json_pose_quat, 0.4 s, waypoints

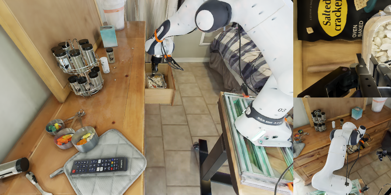R 569 -434 -155, 17 3 -99, -36 93 -3, 11. Camera 384 500 485, 18 -70 -69, -97 -23 -2
{"arm": {"position": [0.569, -0.434, -0.155], "rotation": [0.084, -0.185, 0.979, -0.001], "gripper": 0.011}}

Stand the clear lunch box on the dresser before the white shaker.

{"arm": {"position": [0.543, -0.440, -0.064], "rotation": [0.033, -0.139, 0.988, 0.052], "gripper": 0.000}}
